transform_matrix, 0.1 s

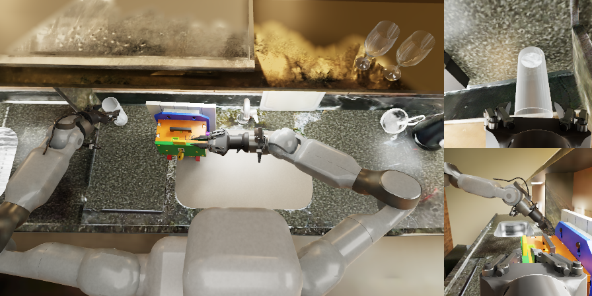R 415 83 242, 4 99 -14, 100 -4 0, 18. L 593 431 131, 68 -19 -71, 26 96 0, 76. Camera 50 -5 1217, 33 -1 -94, 1 -100 1
right matrix: 0.011 0.999 0.039 0.415 0.141 -0.040 0.989 0.083 0.990 -0.005 -0.142 0.242; gripper: 0.018
left matrix: -0.683 0.262 0.681 0.593 0.185 0.965 -0.187 0.431 -0.706 -0.002 -0.708 0.131; gripper: 0.076

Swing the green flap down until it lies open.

right matrix: 0.018 0.999 0.031 0.415 0.141 -0.033 0.990 0.087 0.990 -0.013 -0.141 0.243; gripper: 0.019
left matrix: -0.683 0.264 0.682 0.593 0.185 0.965 -0.188 0.431 -0.707 -0.002 -0.707 0.131
